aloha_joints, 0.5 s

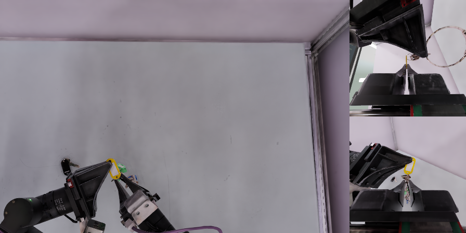R joints 40 80 39 39 -1 0, 334 -19 223, 75 66 -2, 66 -75 0, 13. L joints -30 90 45 44 39 109, 359 5 265, 35 -94 0, 30 11 -95, 2. Camera 322 -140 1016, 20 0 -98, 2 -100 0
[-0.520, 1.572, 0.785, 0.770, 0.688, 1.911, 0.02, 0.703, 1.393, 0.680, 0.685, -0.023, 0.006, 0.15]

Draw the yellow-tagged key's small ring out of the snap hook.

[-0.520, 1.572, 0.785, 0.770, 0.688, 1.911, 0.00, 0.703, 1.392, 0.679, 0.685, -0.024, 0.006, 0.06]
